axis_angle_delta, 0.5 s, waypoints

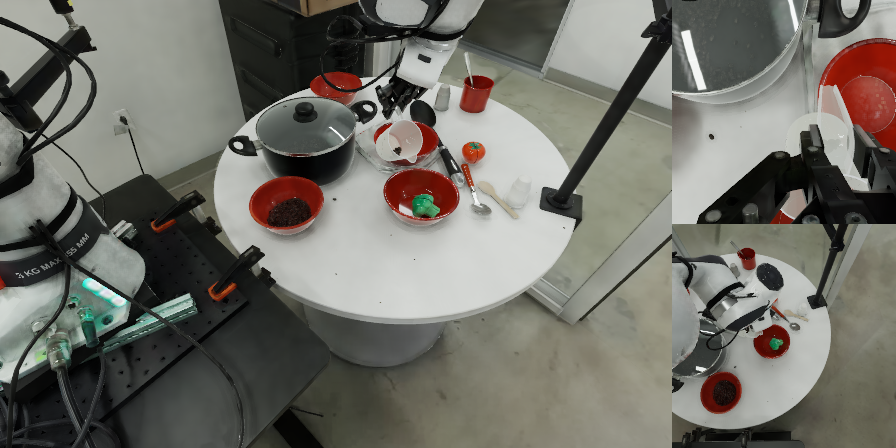R 613 -85 189, 13 40 -91, 95 -31 -1, 26. Camera 61 -467 594, 45 47 -75, 69 -72 -4

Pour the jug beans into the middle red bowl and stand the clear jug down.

position: 0.1 0.0 0.1; rotation: -0.56 -0.70 -0.44 0.3; gripper: 0.0
